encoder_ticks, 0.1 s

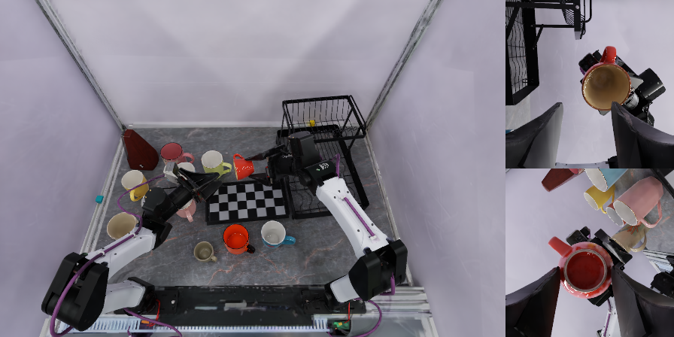R joints 22 89 82 -34 -29 95, 348 -40 285, 44 70 -56, -66 -18 -73, 52. L joints -22 75 30 49 23 -93, 324 75 252, 72 -69 5, 0 7 100, 48. Camera -94 -40 981, 53 0 -85, 0 -100 0
2295,3055,2984,1660,1722,3134,52,1803,2907,2387,2600,2307,988,48

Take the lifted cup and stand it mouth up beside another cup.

2294,3061,2983,1662,1716,3136,28,1803,2907,2387,2600,2307,988,48
